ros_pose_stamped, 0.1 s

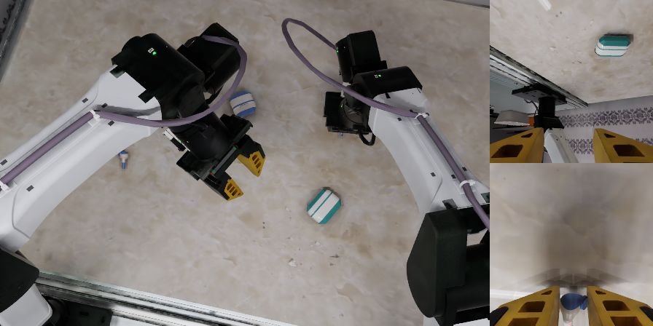R 457 -130 19, 19 0 -98, 12 -99 2, 16. L 272 22 177, -31 -58 -76, 88 -48 1, 29. Camera 151 -7 779, 24 6 -97, 21 -98 -1
right_pose: {position: {x: 0.4565, y: -0.1302, z: 0.0191}, orientation: {x: 0.994, y: 0.059, z: 0.097, w: 0.004}}
right_gripper: {position: 0.0160}
left_pose: {position: {x: 0.2720, y: 0.0219, z: 0.1771}, orientation: {x: 0.806, y: 0.479, z: -0.298, w: 0.180}}
left_gripper: {position: 0.0287}

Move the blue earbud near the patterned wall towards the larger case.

right_pose: {position: {x: 0.4381, y: -0.1019, z: 0.0479}, orientation: {x: 0.972, y: 0.196, z: 0.128, w: -0.022}}
right_gripper: {position: 0.0127}
left_pose: {position: {x: 0.2718, y: 0.0220, z: 0.1769}, orientation: {x: 0.806, y: 0.478, z: -0.298, w: 0.180}}
left_gripper: {position: 0.0277}
